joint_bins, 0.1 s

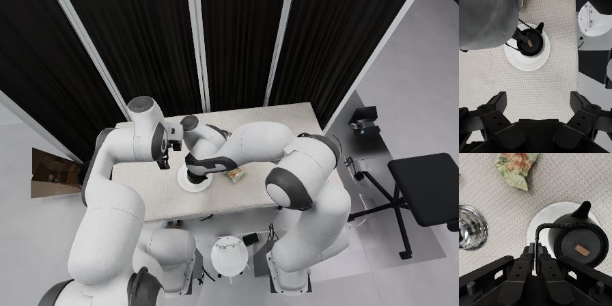R joints 19 16 25 -124 -20 138 132, 423 134 142, 10 -6 -99, -87 48 -11, 4. L joints 0 -41 1 -153 -1 113 45, 337 250 315, 3 -2 -100, -100 -2 -3, 85. Camera -108 32 1157, 48 -2 -88, -1 -100 2

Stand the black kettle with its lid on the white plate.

129 129 127 128 127 129 129 0 128 128 128 128 128 128 128 255
